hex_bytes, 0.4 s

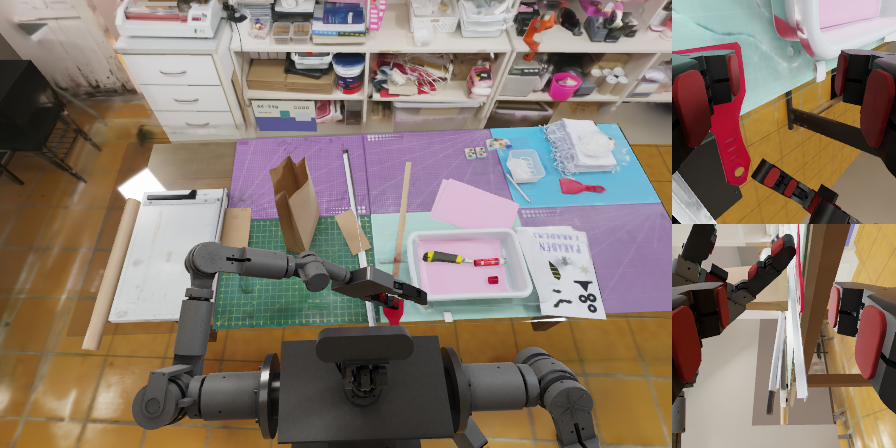R 228 1292 227, -52 0 85, -1 100 0, 106. L 220 1265 420, 73 69 -3, 68 -72 -15, 106. Camera 1325, -2 86 50, 100 2 0

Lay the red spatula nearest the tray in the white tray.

85A8EBA608008008000008067F77FB7FA80B802001
